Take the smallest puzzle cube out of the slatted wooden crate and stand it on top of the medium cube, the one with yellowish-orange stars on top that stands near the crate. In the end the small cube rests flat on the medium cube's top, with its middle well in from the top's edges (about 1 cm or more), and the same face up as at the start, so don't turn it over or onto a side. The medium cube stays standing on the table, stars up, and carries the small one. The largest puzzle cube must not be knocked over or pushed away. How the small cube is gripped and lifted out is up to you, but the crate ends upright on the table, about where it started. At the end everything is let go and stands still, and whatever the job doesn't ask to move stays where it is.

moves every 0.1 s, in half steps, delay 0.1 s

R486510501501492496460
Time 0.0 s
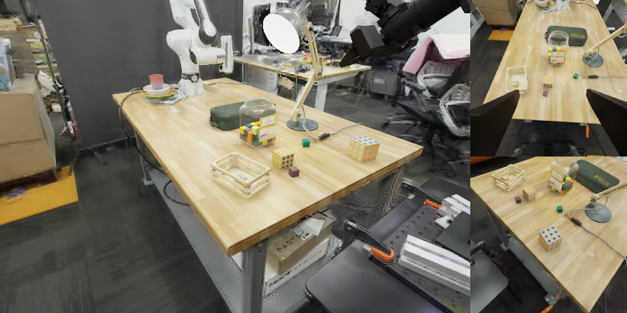C530 R570526403456566561580499560086

R472520504501484494460
R446542507501468487475
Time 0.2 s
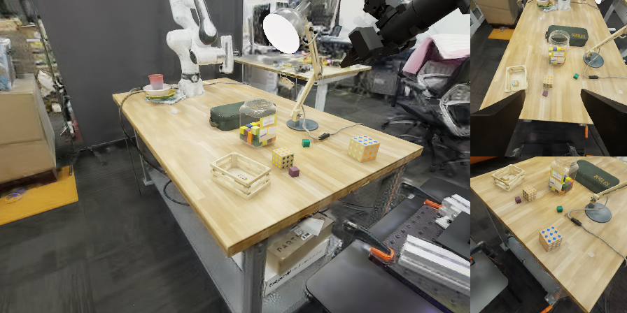C530 R569528403455567560579497562060

R428556509504458483500
R414568510506450478509
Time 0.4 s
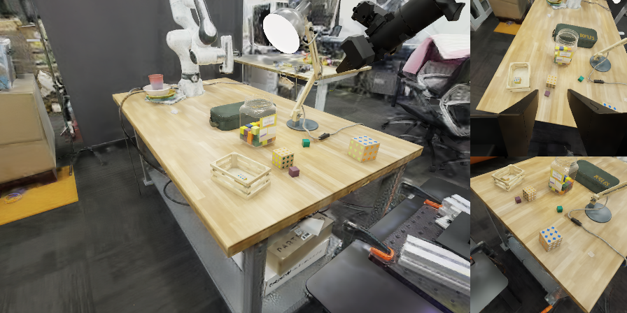C530 R563532404452568555570493571042

R410576511506446478500
R408580510506442478500
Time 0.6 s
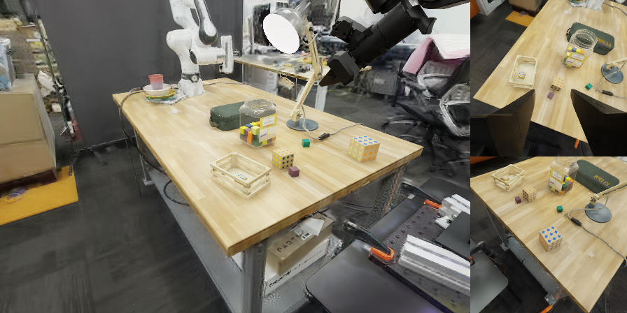C530 R554539405448571547556487582045

R410582509505442476500
R414584508505444476500
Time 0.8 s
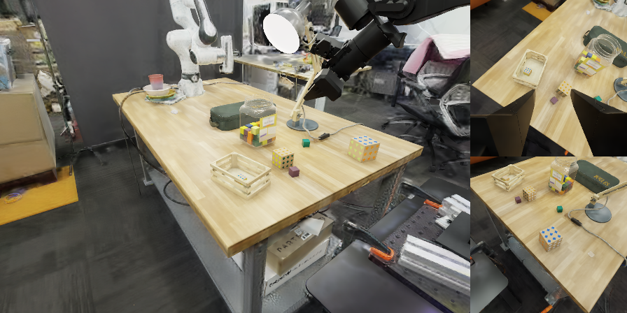C530 R545548406445575537537482591045

R416584510506444478500
R418586509506444478500
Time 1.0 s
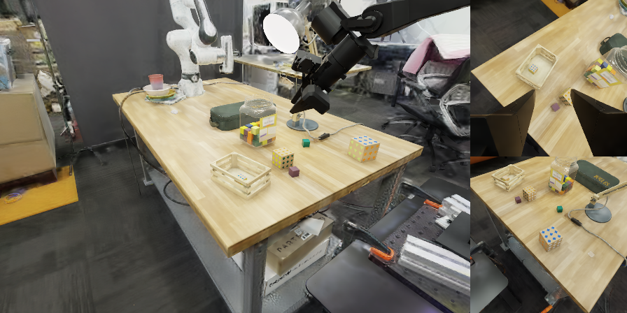C530 R537556407445579527517478596045

R418590508505442476500
R424592508505444476500
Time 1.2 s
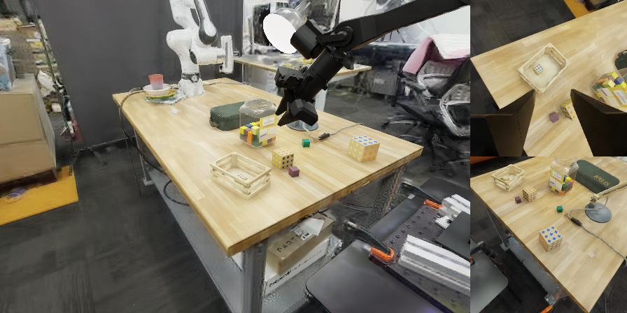C530 R528565408447583518496476597045

R426592508506444478500
R432590508506446480500
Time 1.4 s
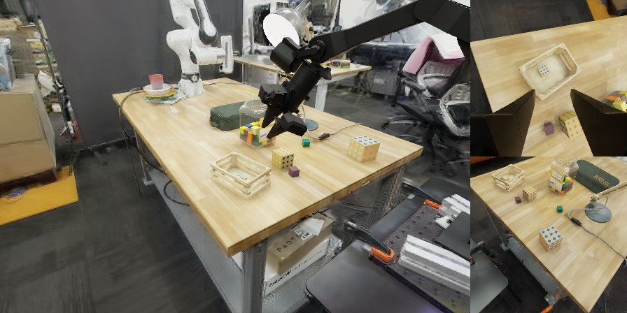C530 R521575409452587509475476594045

R440586507506450480500
R454574504504458483500
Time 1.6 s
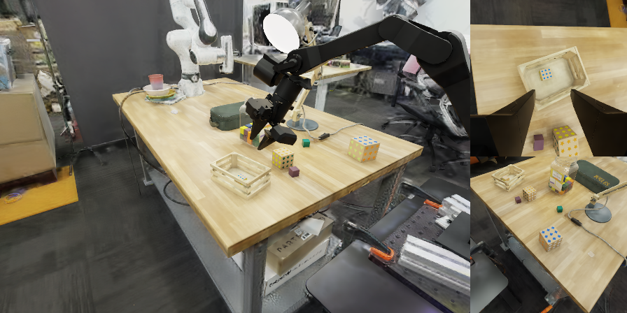C530 R514584409457590502456477587045

R466562505503466485500
R478542505502478491500
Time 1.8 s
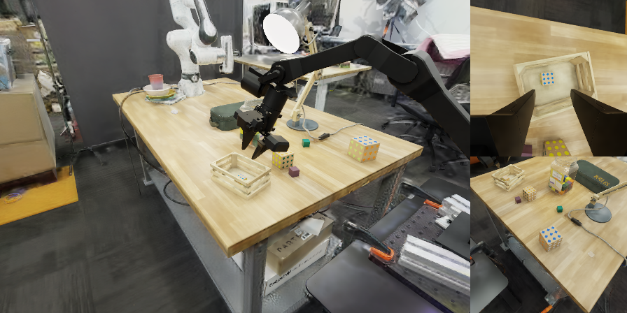C530 R510592409462593497442479579045

R486530503501484494500
R494516499500492498500
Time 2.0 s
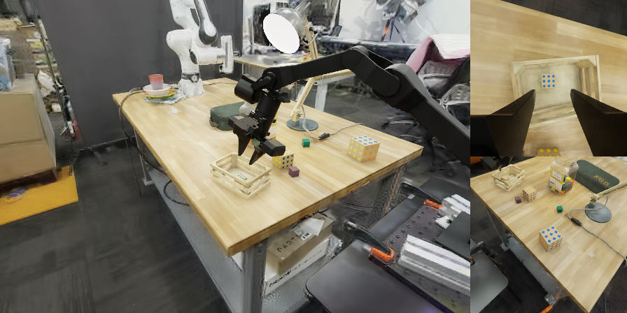C530 R508596410465594494436481575045

R498506500
hold
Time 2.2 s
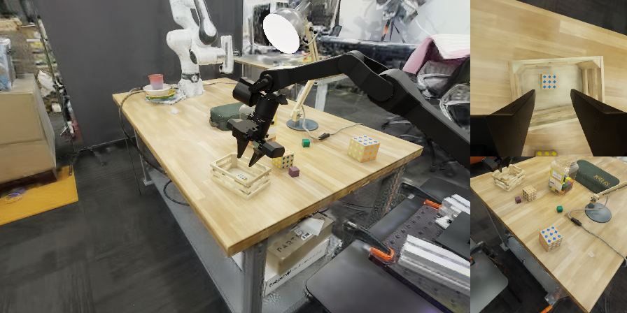C530 R508597410467594493434482573045

hold
hold
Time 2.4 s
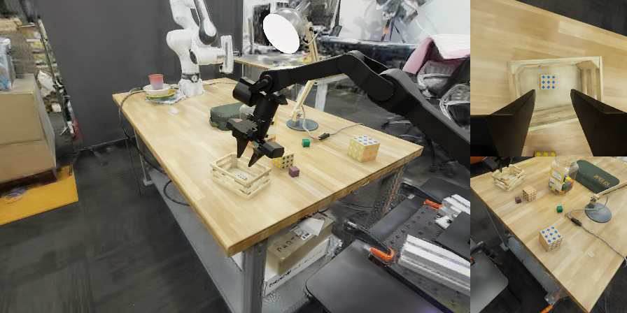C530 R508597410466594494434481573045

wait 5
R491514498
R485530497502500500500
R483548496503498497500
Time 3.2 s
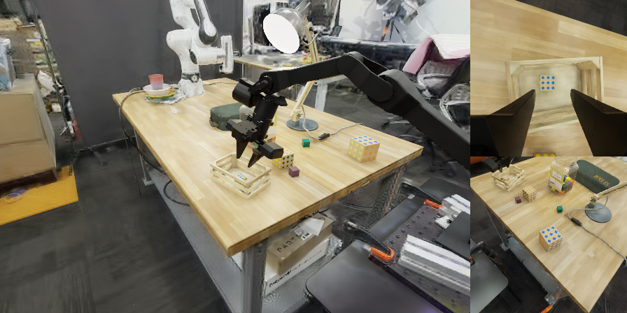C530 R507599410466594494434481573045

R485560495
R494558499499498496500
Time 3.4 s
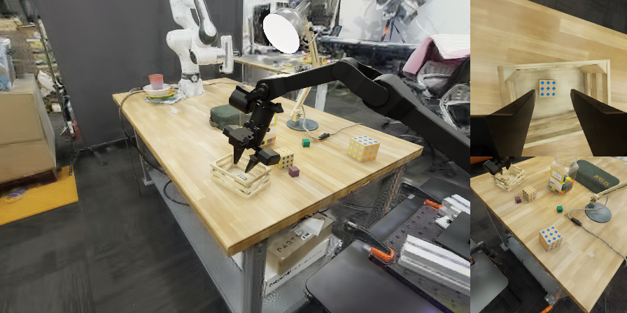C530 R505604409467594494434481572045

R496548501
R496530501
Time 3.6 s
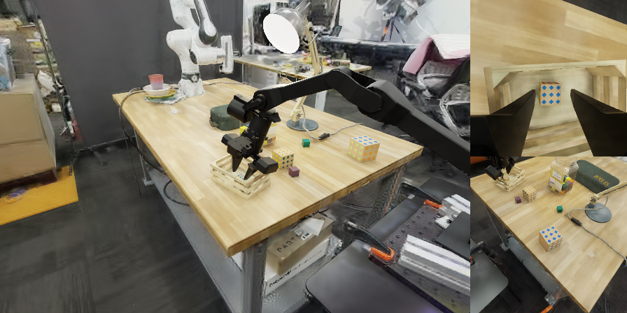C530 R505610409468594494433482572045

R498522502
R502512500
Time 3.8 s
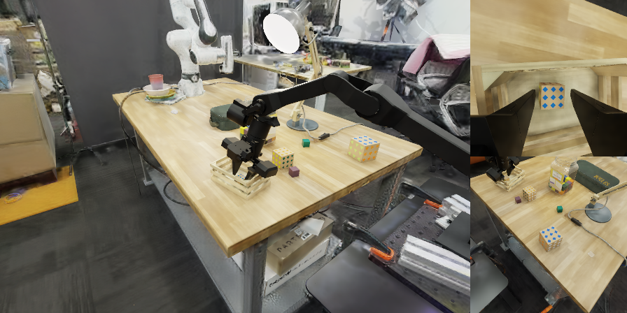C530 R504613409468595494433482572045

R502504500
hold
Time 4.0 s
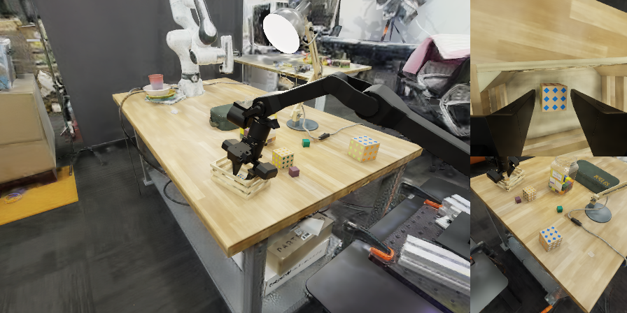C530 R505614409468595494433482572045

hold
hold
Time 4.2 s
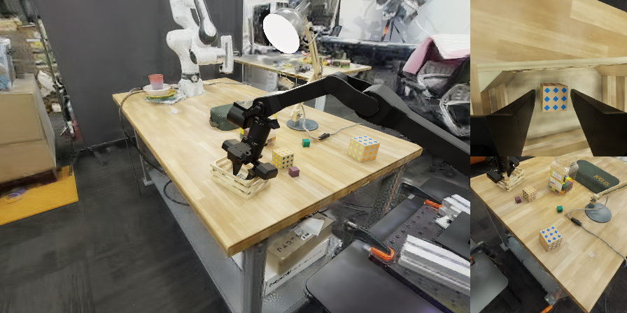C530 R505614409468595494433482572045

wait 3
R500500500500500500460
R500500500500500498460
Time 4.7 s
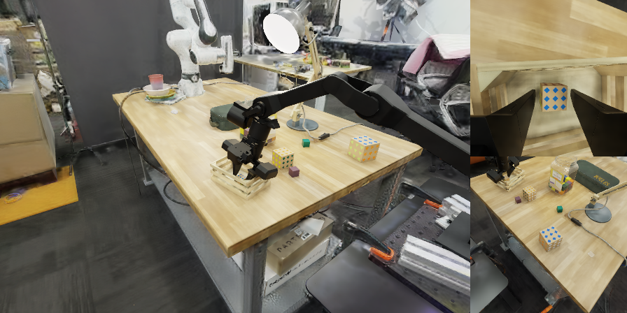C530 R505614409468595494433482572038

R500500500502500500470
R500500500500500500473
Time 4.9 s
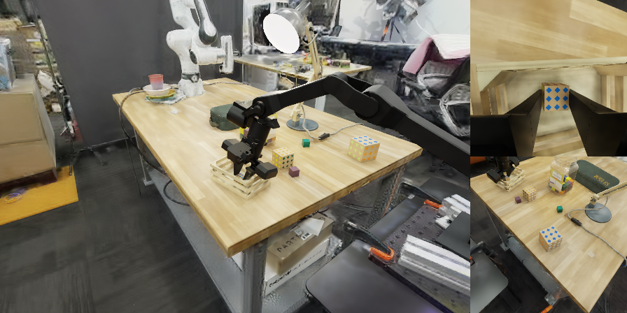C530 R505614409468595494433482572028

R500502500500500500473
R498498500500500500474
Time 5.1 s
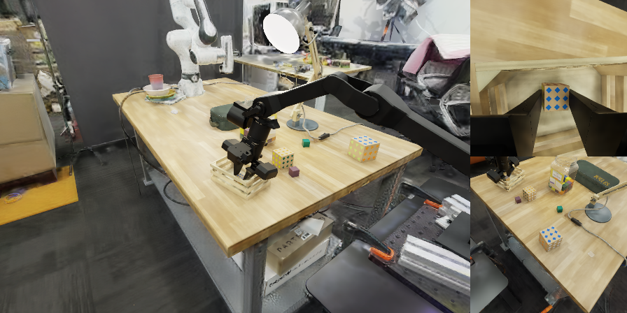C530 R505614409468595494433482572028

R500486500
R500472500
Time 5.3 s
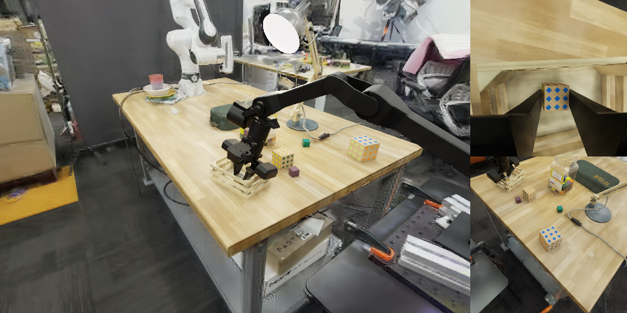C530 R505613409468595494433482572028

R498444500502500502490
R498424498503500505490
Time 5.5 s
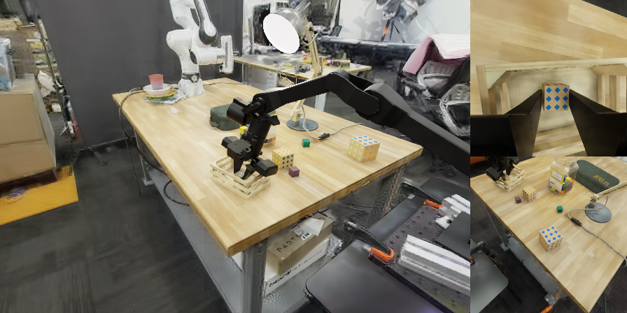C530 R505610409468595494433482572028

R525418519501508504490
R547422539498518500490
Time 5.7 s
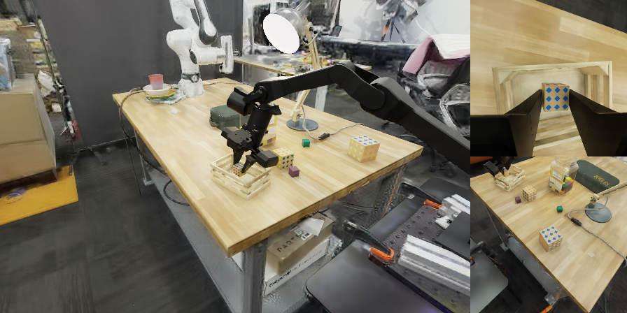C530 R505602410466594496434480572028

R574448558495526497490
R581468564495530495490
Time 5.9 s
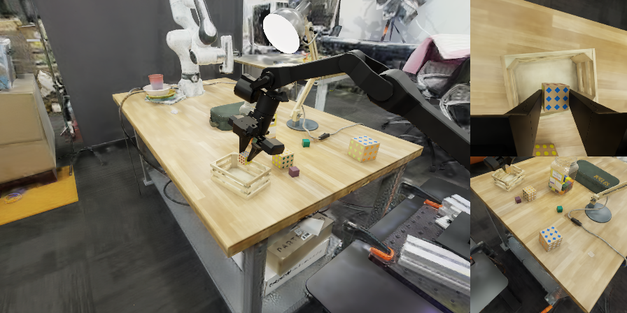C530 R510594415466594497439481577028

R588490567492532493490
R589496571492534493490
